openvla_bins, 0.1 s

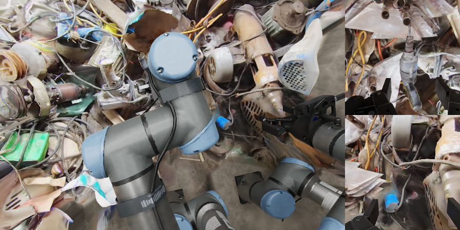R 329 -9 587, -24 -34 91, 93 -35 12, 87. L -39 -87 573, -13 1 99, -96 24 -13, 60. Camera 915, 9 -8 -99

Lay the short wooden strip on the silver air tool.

108 132 136 129 127 120 254 136 137 110 135 127 127 200
